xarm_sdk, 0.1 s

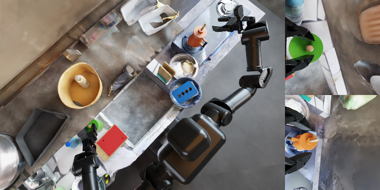R 372 -756 457, 76 8 -64, 10 -99 0, 70. L 507 363 304, 60 -23 -77, -37 -93 0, 44. Camera 245 97 1472, 13 -13 -98, -71 -70 0
right.set_servo_cartesian([371.6, -756.3, 457.1, -180.0, -50.0, 5.8])
right.set_gripper_position(629)
left.set_servo_cartesian([506.9, 362.8, 304.2, -180.0, -40.1, -21.5])
left.set_gripper_position(399)

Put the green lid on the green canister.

right.set_servo_cartesian([371.6, -756.4, 457.0, -180.0, -50.0, 5.9])
right.set_gripper_position(630)
left.set_servo_cartesian([505.5, 361.3, 303.3, -180.0, -40.0, -21.3])
left.set_gripper_position(404)
